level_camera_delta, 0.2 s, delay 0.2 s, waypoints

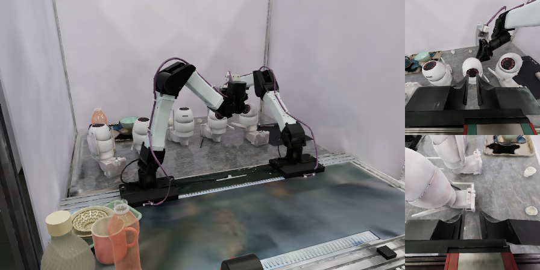R 82 498 1516, -83 38 -41, -42 6 91, 35. L 99 366 1311, -20 3 98, 98 8 20, 18. Camera 584, 0 37 93, 100 0 0

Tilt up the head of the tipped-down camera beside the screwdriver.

R498496500500501509501 L498498500503491495499
